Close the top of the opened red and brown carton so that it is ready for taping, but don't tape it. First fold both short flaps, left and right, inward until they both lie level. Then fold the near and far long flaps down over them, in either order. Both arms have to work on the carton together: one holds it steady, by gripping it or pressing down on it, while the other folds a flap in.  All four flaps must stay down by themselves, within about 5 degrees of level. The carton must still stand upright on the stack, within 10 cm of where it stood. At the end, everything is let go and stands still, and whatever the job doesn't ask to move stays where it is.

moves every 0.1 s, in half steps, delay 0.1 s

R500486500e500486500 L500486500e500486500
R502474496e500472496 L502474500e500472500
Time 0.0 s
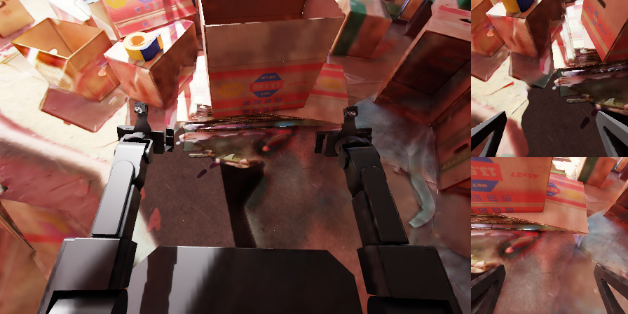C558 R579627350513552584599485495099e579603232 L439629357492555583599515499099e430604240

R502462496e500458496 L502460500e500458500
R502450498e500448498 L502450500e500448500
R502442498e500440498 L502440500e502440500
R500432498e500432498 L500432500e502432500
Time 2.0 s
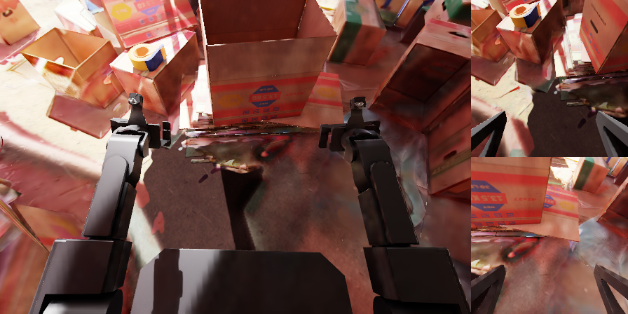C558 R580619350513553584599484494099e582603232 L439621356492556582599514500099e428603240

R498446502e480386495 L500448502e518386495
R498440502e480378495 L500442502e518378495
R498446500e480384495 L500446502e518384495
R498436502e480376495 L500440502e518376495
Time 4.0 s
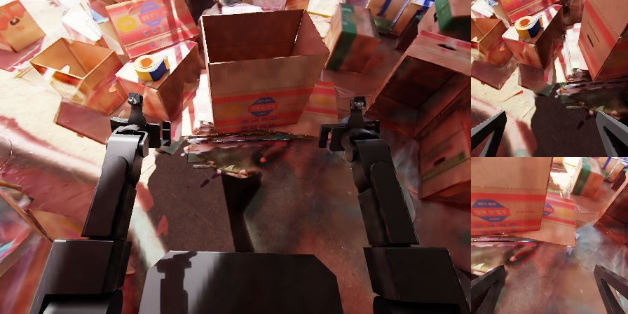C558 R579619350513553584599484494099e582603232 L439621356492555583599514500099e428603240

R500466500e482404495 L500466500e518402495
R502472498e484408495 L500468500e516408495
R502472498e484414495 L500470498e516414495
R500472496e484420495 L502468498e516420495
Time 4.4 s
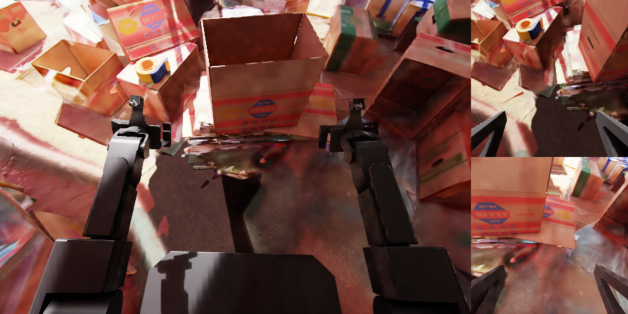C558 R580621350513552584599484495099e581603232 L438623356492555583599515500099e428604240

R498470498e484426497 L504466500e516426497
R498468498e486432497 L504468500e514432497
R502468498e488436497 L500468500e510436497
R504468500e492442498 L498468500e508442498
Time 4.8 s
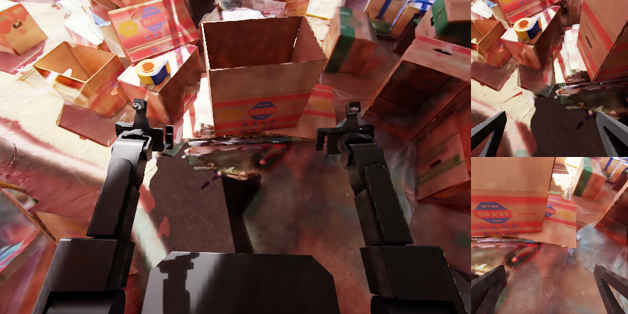C558 R579624350512552584599485495099e580603232 L439626357493555583599514499099e429604240

R504468500e494448498 L500466500e506446498
R502468498e496452498 L502468498e504452498
R502464500e496458498 L500466500e502458500
R500468500e498464498 L500468500e502464500
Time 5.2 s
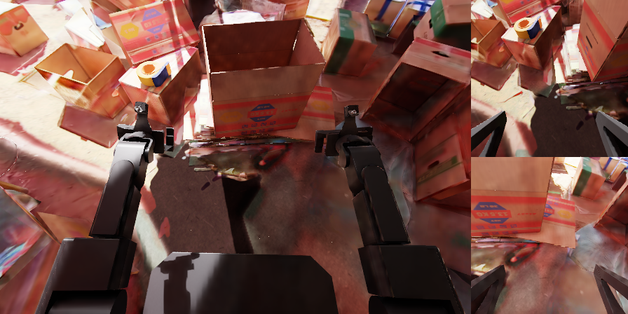C558 R579626350512553584599485495099e580604232 L439628357493556583599514499099e429604240

R500474500e498470498 L500472500e502470500
R500480500e498476500 L500478500e502476500
R500486500e498482500 L500484500e502482500
R500492500 L500490502
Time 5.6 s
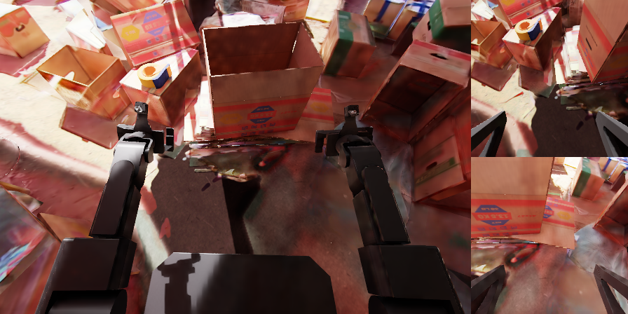C558 R579626350513553584599485495099e580604232 L439628357493556583599514499099e429604240

R498496500 L500496502
hold
hold
R494484496494498502461 L513482489494512502460
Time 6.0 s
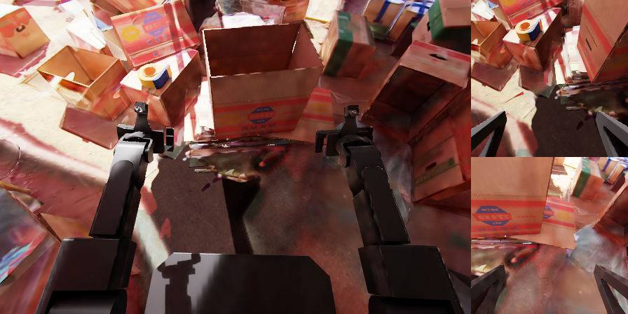C558 R579626350513553584599485495099e580604232 L439628357493556583599514499099e429604240

R488468493484496505461 L525466479488524503460
R484444499486494507475 L523446477490528505460
R484434503490494509495 L513446475488528509460
R488430507490494509500 L523450473488528507460
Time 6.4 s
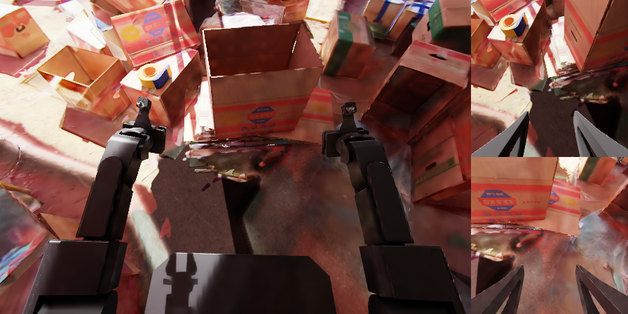C558 R576625347509566575599487499058e580603233 L444624352504565576598514483041e425603240

R490434503490494509500 L527450474488528505467
R496436502490494507500 L525448479488528505486
R494438502488494507500 L521448481488528507500
R494436502488494507500 L523440485490528507500
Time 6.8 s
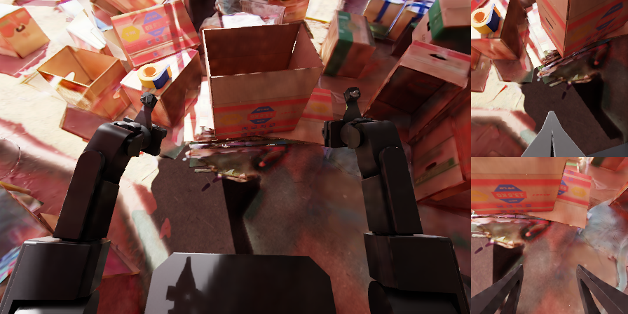C558 R573617345503576565600493504059e581602238 L450618345517575564592512462000e418600241

R490436505488494509500 L525442483490530507500
R492438502488494507500 L525446481490530505500
R492440502488494507500 L521448483490528505500
R496456504496496504500 L510466493496516504500
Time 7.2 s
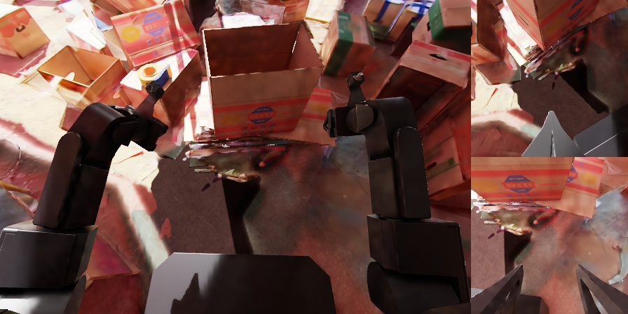C558 R570609343497585553600499508059e582601245 L456609340528582550582508443000e413596247

R503472510e523488509 L500482504504504504500e477482513
R504488504e522492499 L496496500e480488503
R504492502 L494498498
R492492502 L498496500
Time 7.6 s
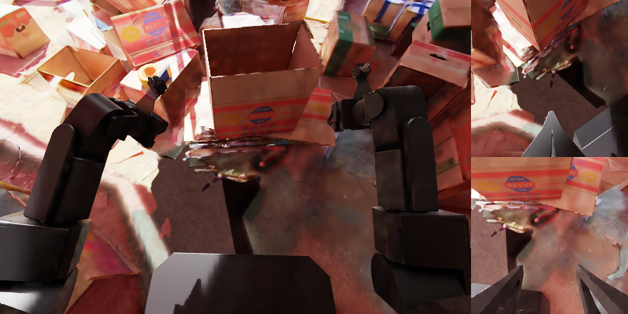C558 R572605343497585552600499507059e584599248 L457606339529582549579508439000e410594250

R490494503
R496494502
R500494500
R500494500
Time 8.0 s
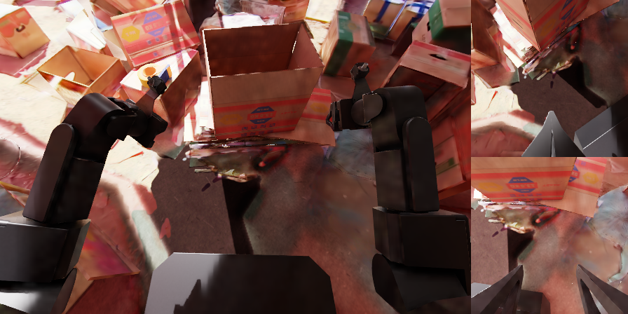C558 R571605344495585552600500509059e584599248 L457606339529582549579509439000e409594250

hold
hold
B505500500
B510499500
B515499500
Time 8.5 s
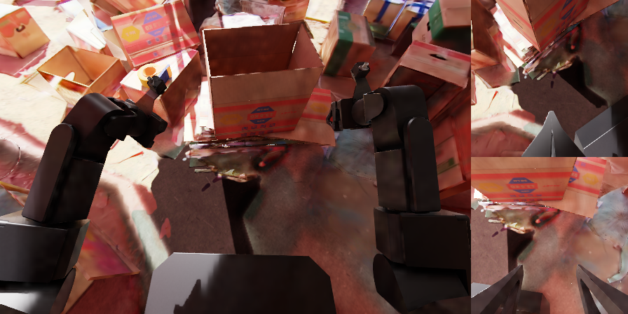C558 R571605344495585553600500509059e585599248 L457606339529582549579509439000e409594250

B518498500
B520498500
B520497500
B520497500
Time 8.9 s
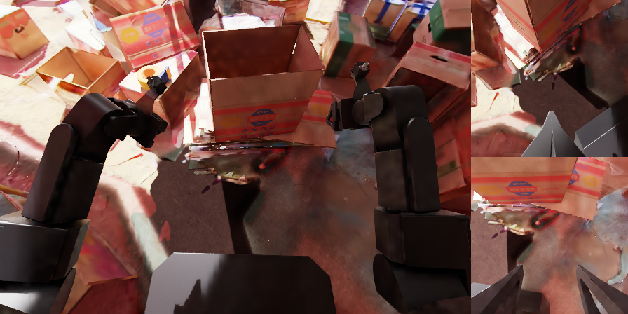C558 R571605344495585553600500509059e585599248 L457606339529582549579509439000e409594250

B520497500
B520497500
B520497500
B520497500
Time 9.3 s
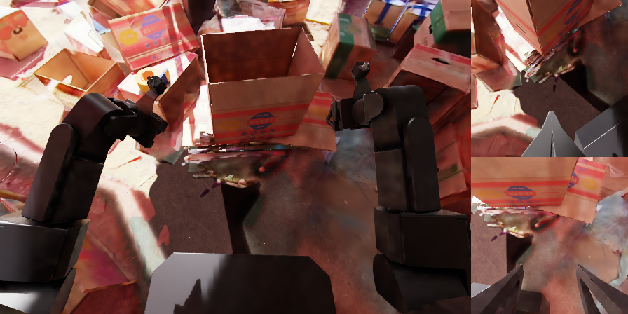C558 R571605344495585553600500509059e585599248 L457606339529582549579509439000e409594250

B520497500
B520498500
B520498500
B520498500
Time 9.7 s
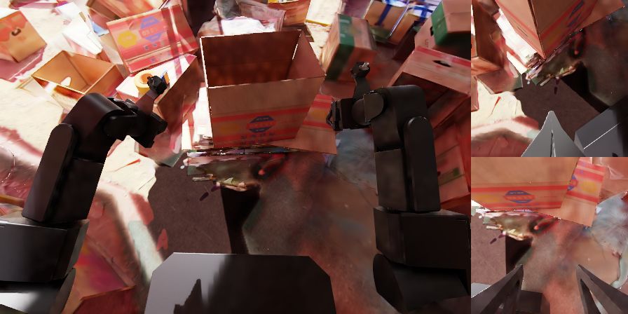C558 R571605344495585553600500509059e585599248 L457606339529582549579509439000e409594250

B520497500
B520497500
B520497500
B520497500
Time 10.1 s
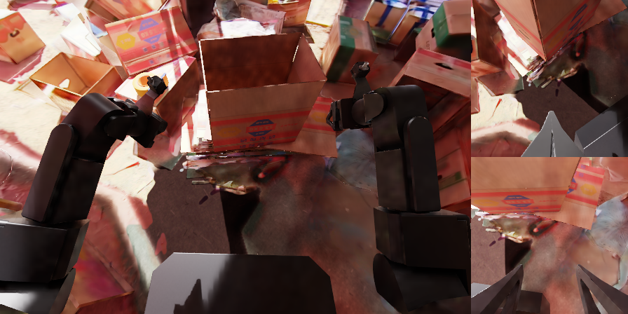C558 R571605344495585553600500509059e585599248 L457606339529582549579509439000e409594250

B520497500
B520497500
B520497500
B520497500
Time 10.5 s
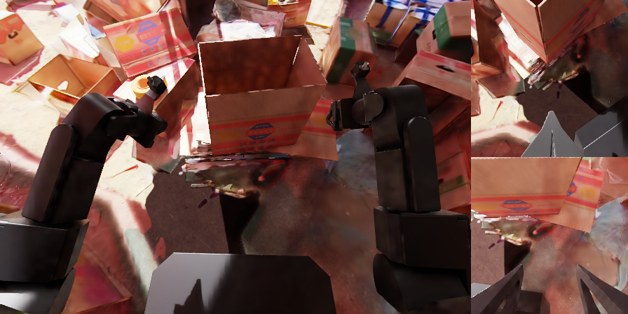C558 R571605344495585553600500509059e585599248 L457606339529582549579509439000e409594250

B520498500
B520498500
B520498500
B520497500
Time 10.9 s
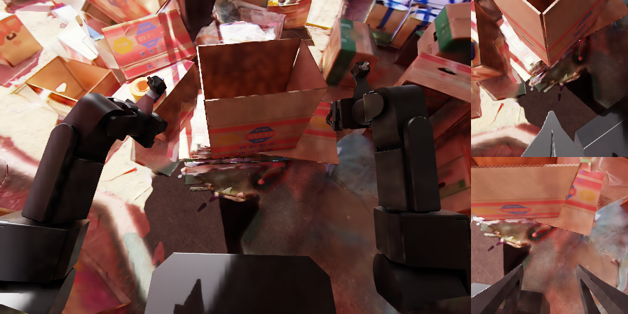C558 R571605344495585553600500509059e585599248 L457606339529582549579509439000e409594250

B520497500
B520497500
B520497500
B520497500
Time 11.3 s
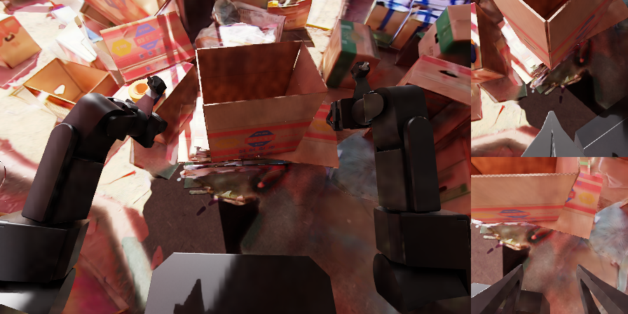C558 R571605344495585553600500509059e585599248 L457606339529582549579509439000e409594250

B520497500
B520497500
B520497500
B520498500
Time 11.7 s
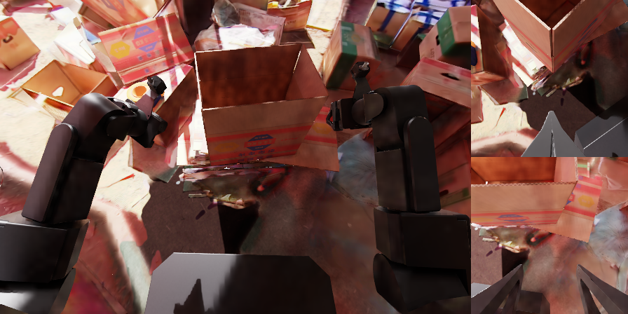C558 R571605344495585553600500509059e585599248 L457606339529582549579509439000e409594250

B520498500
B520498500
B520497500
B520497500
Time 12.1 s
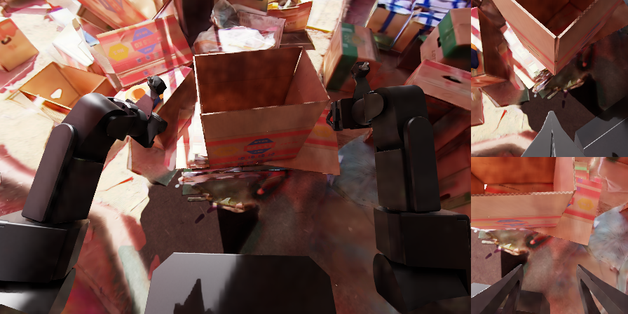C558 R571605344495585553600500509059e585599248 L457606339529582549579509439000e409594250

B520497500
B520497500
B520497500
B520497500
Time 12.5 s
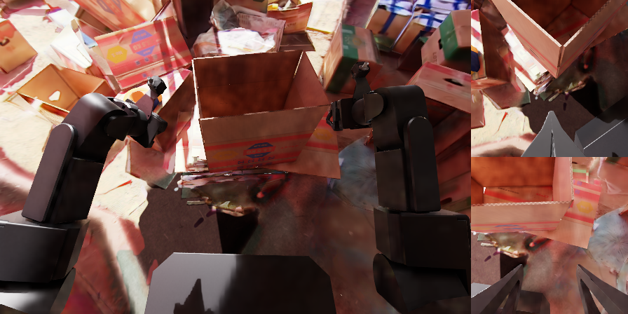C558 R571605344495585553600500509059e585599248 L457606339529582549579509439000e409594250

B520497500
B520497500
B520497500
B520498500
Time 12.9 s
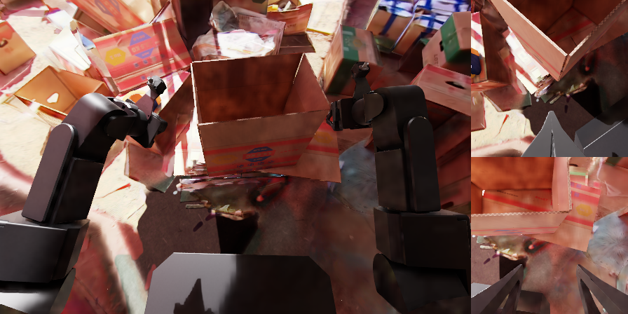C558 R571605344495585553600500509059e585599248 L457606339529582549579509439000e409594250

B520498500
B520498500
B520497500
B520497500
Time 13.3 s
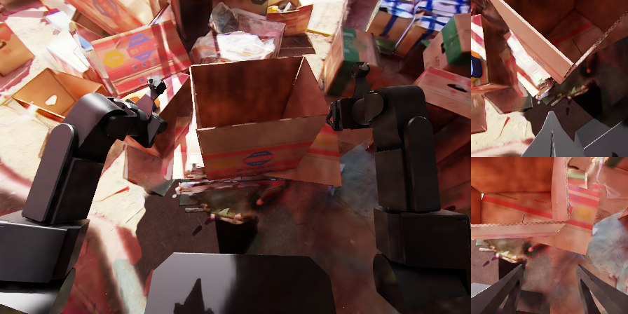C558 R571605344495585553600500509059e585599248 L457606339529582549579509439000e409594250

B520497500
B520497500
B520497500
B520497500
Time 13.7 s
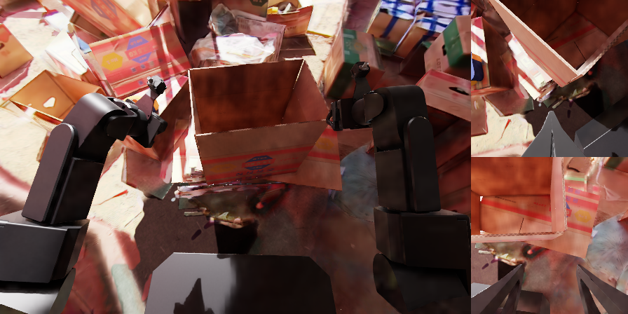C558 R571605344495585553600500509059e585599248 L457606339529582549579509439000e409594250

B520497500
B520497500
B520498500
B520498500
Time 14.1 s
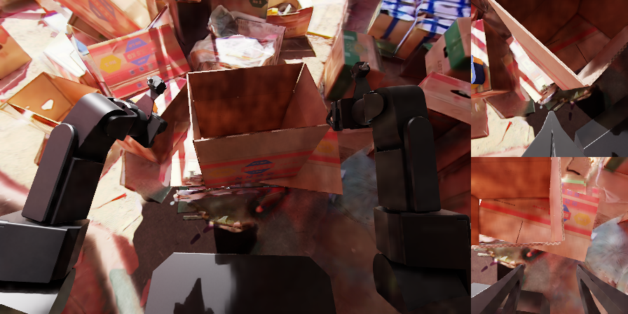C558 R571605344495585553600500509059e585599248 L457606339529582549579509439000e409594250

B520498500
B520497500
B520497500
B520497500
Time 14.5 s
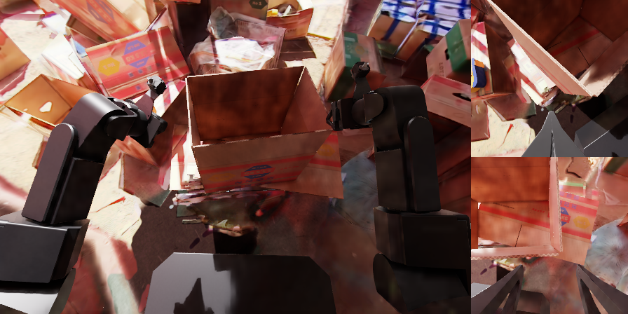C558 R571605344495585553600500509059e585599248 L457606339529582549579509439000e409594250

B520497500
B520497500
B520497500
B520497500
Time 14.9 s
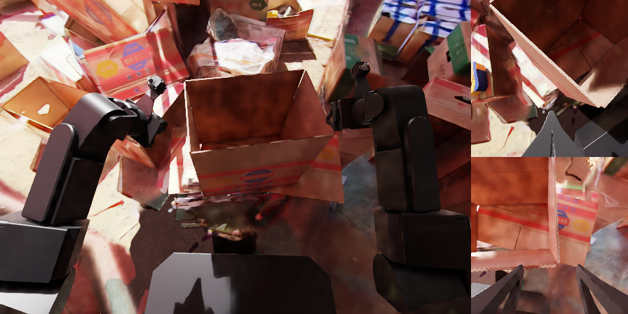C558 R571605344495585553600500509059e585599248 L457606339529582549579509439000e409594250

B520497500
B520498500
B520498500
B520498500
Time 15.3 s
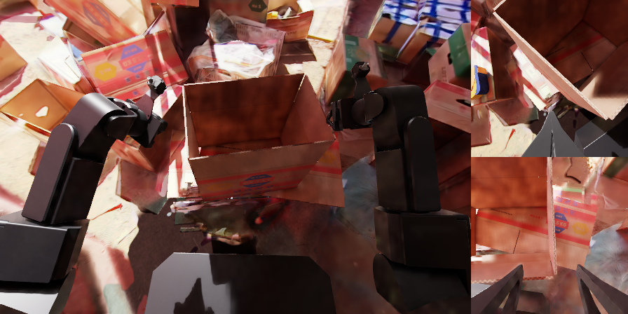C558 R571605344495585553600500509059e585599248 L457606339529582549579509439000e409594250

B520497500
B520497500
B520497500
B520497500
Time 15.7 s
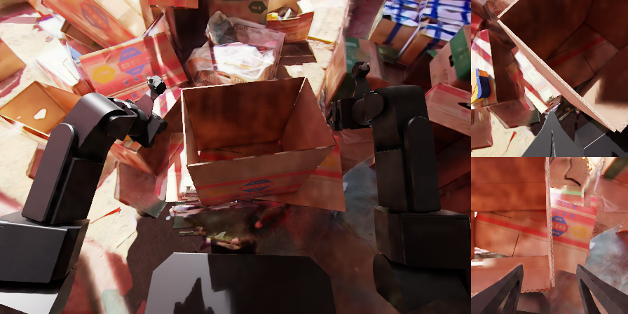C558 R571605344495585553600500509059e585599248 L457606339529582549579509439000e409594250

B520497500
B520497500
B520497500
B520497500
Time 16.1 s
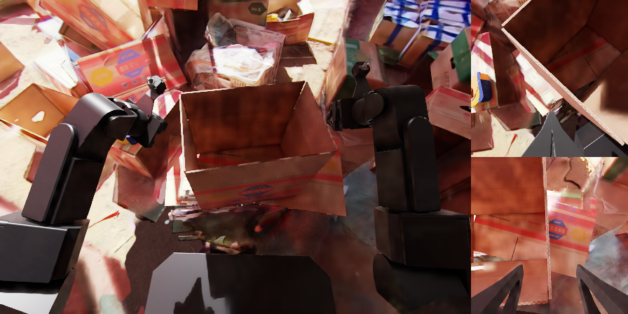C558 R571605344495585553600500509059e585599248 L457606339529582549579509439000e409594250

B520497500
B520498500
B515498500
B510499500
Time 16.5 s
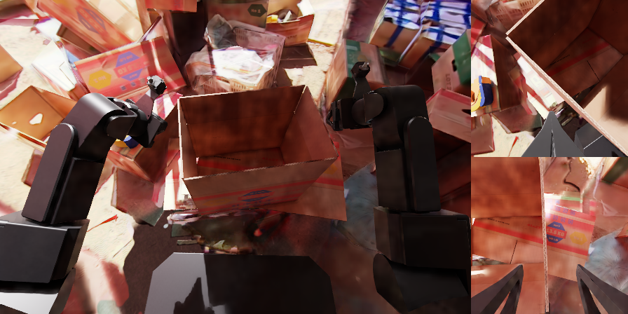C558 R571605344495585553600500509059e585599247 L457606339529582549579509439000e409594249

B505499500
hold
hold
hold
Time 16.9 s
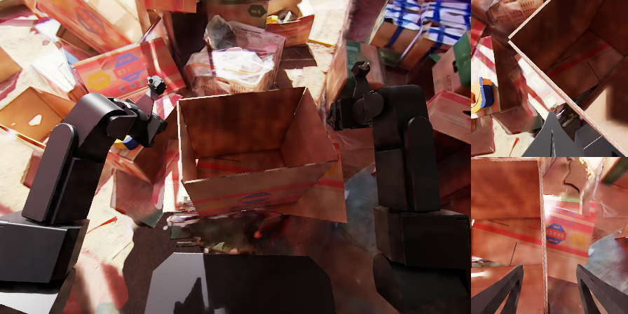C558 R571605344495585553600500509059e585599248 L457606339529582549579509439000e409594250

R493518522498498500500 L494510498498500500500
R486536545494496500500 L488520499496500500500
R481550555488496499500 L482526497494498500500
R484568543488496499500 L482534497492498500500e474484495
R483584527488496499500e501490522 L488540495492498500500e472482496
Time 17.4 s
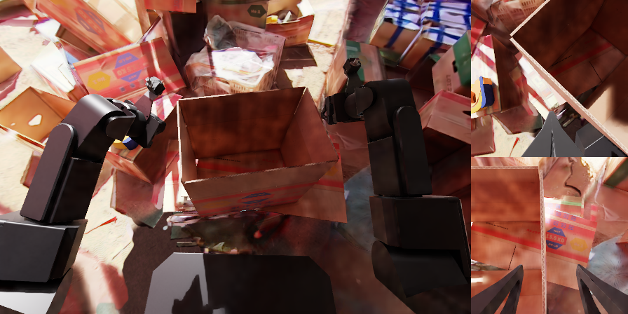C558 R569609353494585552599500513059e585597254 L455608340530582549579508439000e407593250

R489584513486498499500e505492514 L486540493492500502500
R494576506488498499500 L496542494492500500500
R504562508494500498500 L500550494492498500500
R504544500494500498460 L508554496490498499500
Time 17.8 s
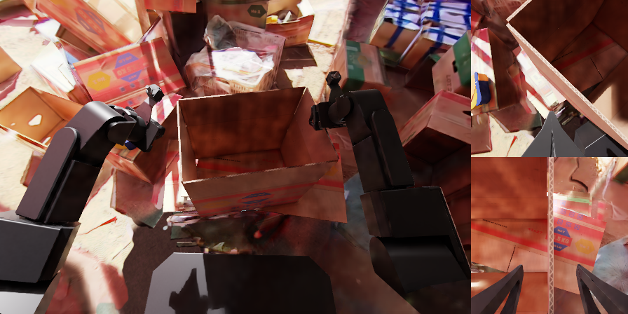C558 R566622356493587549599500514059e585596256 L453614340528584547580507440000e405591249

R502526494494500498460 L512556495488498499500
R502510496498500498460 L526550499490498499500e515506511
R502510498498500498475 L536542502492500498500e519506515
R502510496498500498494 L558526505492504498500
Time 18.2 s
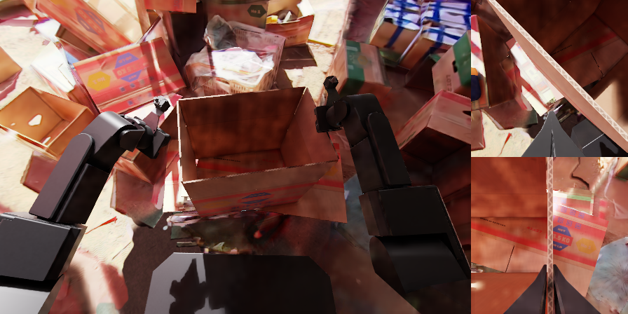C558 R566624356493588548599501514003e585596256 L455624339527587541580503440000e407592251

R502510496 L577508514494504496500
R502510496 L575496514496504496500
R502508498 L571506512496504498500
R502506498 L571518512494504500500
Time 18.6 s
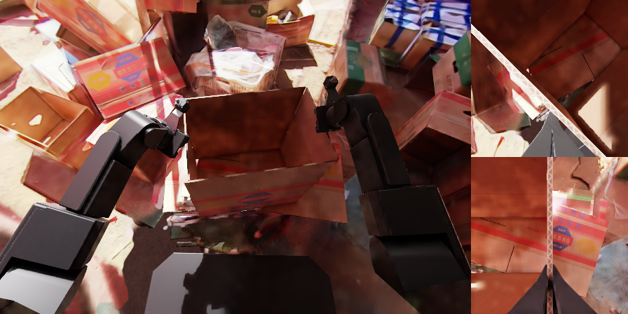C558 R566624356493588548599501514003e585596257 L466626341528588538579501439000e413594255

R502506498e510494503 L569518510494504498500
R502506498e510494503 L567528508494506498500e534502534
R502504498 L561540511494506498500e532498534
R504504498 L551538509492506500500
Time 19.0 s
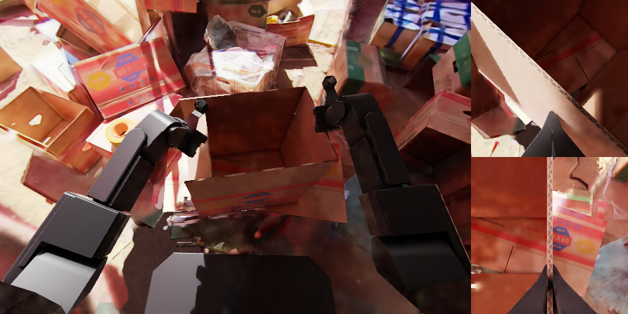C558 R566624356494588548599499514003e585595257 L478631343529589534577499436000e420595261

R506502498 L548546507492504498500
R506502498 L545556510492506498500
R504502498 L534552504492504500500
R504502498 L526550505492502502500
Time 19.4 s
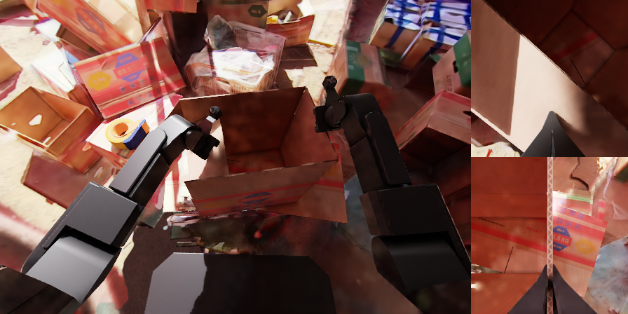C558 R566624356494588548599499514003e586595257 L485641345530591529575496434000e425595265

R504502500 L522552505494504500500
R504502498 L518548505494504500500
L512542501492504500500
R502502498498502500540 L510522501
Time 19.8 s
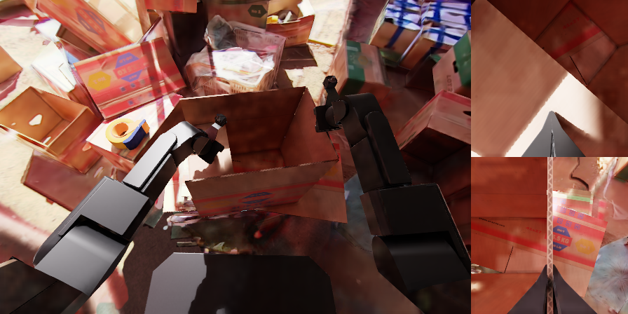C558 R567624356494588548599500514003e586595257 L486649345531592525573494432000e428595268

R502502498498500500540e510494501 L510510501
R496496500502500502533e508496502 L512510497
R486488505504498502512 L512510497
R484488505 L512508497
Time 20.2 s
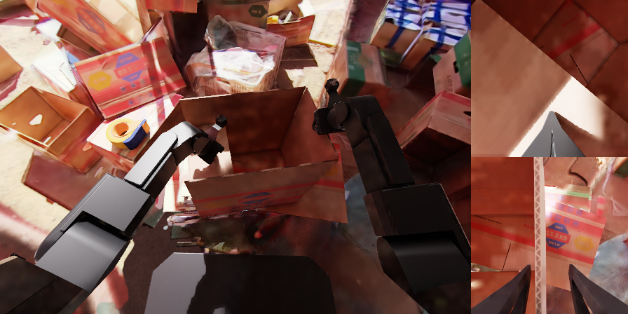C558 R569626356495589546599499513043e588595257 L486650346531592525573494432000e428595269

R486490503 L512508497
R490490503 L512508497
R492492502 L512508497
R466498496494498504500 L512508497
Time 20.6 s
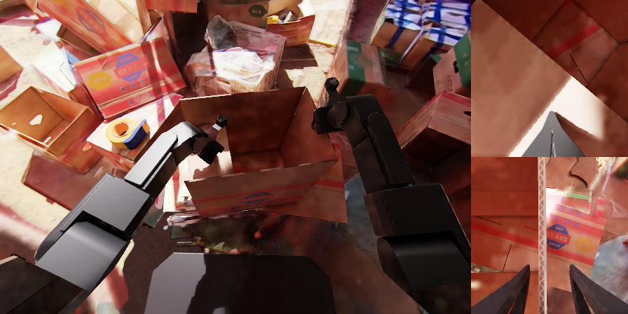C558 R568625356495588547599499513044e586595257 L486650346531592525573494432000e428595269

R437500489490498505500 L512508497
R424498494492496506500 L512508497
R424502494492496504500 L512508497
R433510492490498503500 L512508497
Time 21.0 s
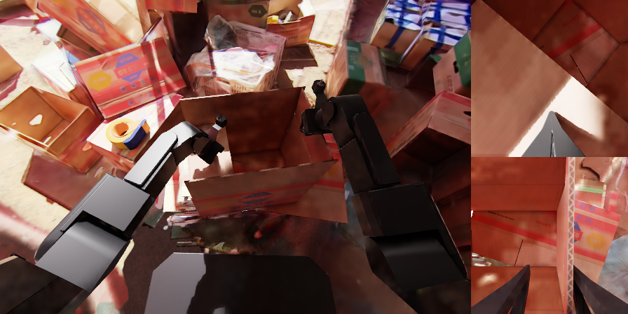C558 R556627353490591540599505514044e581596259 L486650346531592525573494432000e428595269

R440512495490498501500 L512508497
R440524497488498503500 L512508497
R446538501486500503500e473494526 L512508497
R456540500486500501500e481492525 L512508497
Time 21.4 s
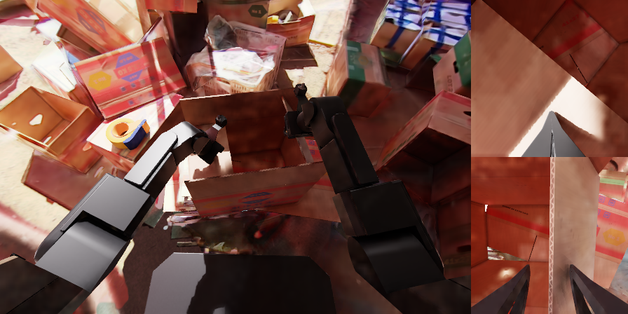C558 R545630352487593534598509515044e575597260 L486650346531592525573494432000e428595269

R460552498484496503500 L512508495
R460560500482498505500 L512508495
R466558500482498505500 L512508497
R474556501484498505500 L512508497
